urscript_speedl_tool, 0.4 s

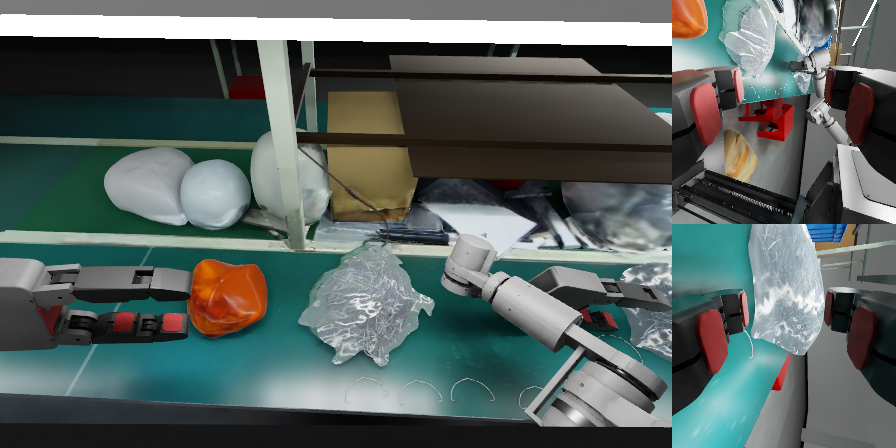R 675 670 360, 96 27 0, 27 -96 -9, 106. L -259 483 269, 93 33 19, 33 -94 1, 106. Base. Head 0 46. Camera 741, 0 72 69, 100 0 0

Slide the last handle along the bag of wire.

speedl(in_tool([-0.026, 0.007, 0.018, -0.01, -0.10, 0.06]), a=5) # right
rq_move(0) # right
speedl(in_tool([0.000, 0.000, 0.000, 0.00, 0.00, 0.00]), a=5) # left
rq_move(0) # left
set_base([0.000, 0.000, 0.000])
set_head([0.00, 0.00])
